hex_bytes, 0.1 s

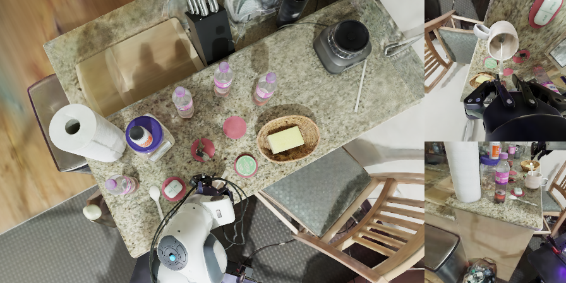R 21 909 32, 30 84 45, -83 -1 56, 39. Camera 1079, 0 99 16, 100 0 0

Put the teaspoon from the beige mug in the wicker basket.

8248058117FC7F87F48A1
